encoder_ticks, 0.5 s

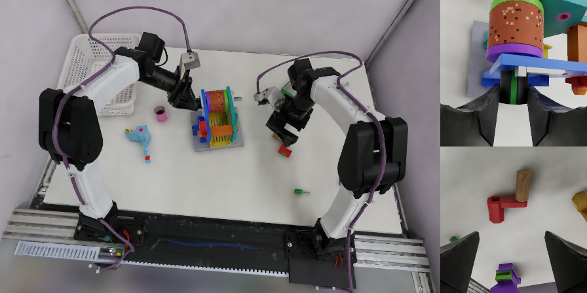R joints 15 106 84 -62 -9 -49, 333 -219 87, 5 17 -98, 90 -44 -3, 84. L joints -13 110 89 -47 54 41, 374 92 153, 6 -84 -53, -92 -25 29, 32. Camera -122 -14 829, 46 2 -89, 7 -100 1
2215,3256,3002,1340,1948,1490,84,1896,3300,3065,1514,2658,2516,32

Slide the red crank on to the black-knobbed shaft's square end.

2265,3363,3095,1254,2018,1550,85,1896,3295,3057,1531,2672,2515,0
